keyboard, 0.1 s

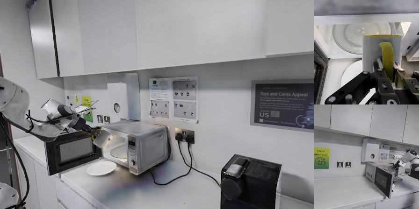R -381 322 1072, 52 66 54, 73 -1 -69, 14. Camera 580, 0 14 99, 100 4 0

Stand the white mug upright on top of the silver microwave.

> d1 r9 i3 l3 x14
